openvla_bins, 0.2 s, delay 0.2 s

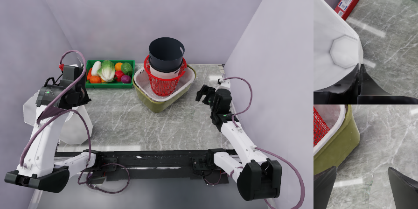R 281 -60 819, 3 -64 77, 97 21 14, 90. L -344 -21 651, -42 -13 90, 88 -29 37, 2. Camera 864, 2 -51 -86

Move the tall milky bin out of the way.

128 128 128 128 128 128 255 117 137 125 128 127 126 0
